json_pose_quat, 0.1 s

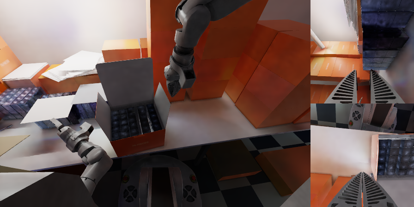R 355 -57 284, 21 5 -98, -25 97 0, 0. L 299 570 132, 55 84 0, 0 0 -100, 36. Base. Head 0 44. Camera -116 25 682, 71 0 -70, 0 -100 -1
{"right": {"position": [0.355, -0.057, 0.284], "rotation": [0.106, -0.124, 0.986, 0.014], "gripper": 0.000}, "left": {"position": [0.299, 0.570, 0.132], "rotation": [0.677, -0.678, 0.202, -0.203], "gripper": 0.036}, "base": [0.000, 0.000, 0.000], "head": [0.000, 0.773]}

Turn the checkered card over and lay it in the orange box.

{"right": {"position": [0.356, -0.058, 0.280]}, "left": {"rotation": [0.677, -0.677, 0.203, -0.203]}}
